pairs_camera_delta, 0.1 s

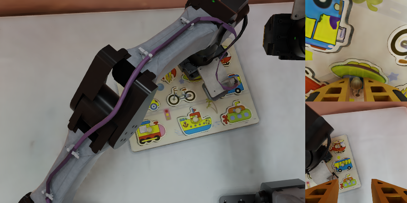R 227 -111 613, 3 -21 98, 100 4 -2, 33. L 102 -73 856, 0 31 95, -85 50 -16, 11. Camera 810, 0 -31 -95

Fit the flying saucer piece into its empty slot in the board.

R: position x=+0 y=+0 z=+0 rotation rx=+0.1 ry=+0.0 rz=+0.0 grip=+1 | L: position x=+0 y=+0 z=+0 rotation rx=+0.2 ry=+0.1 rz=-0.1 grip=-3
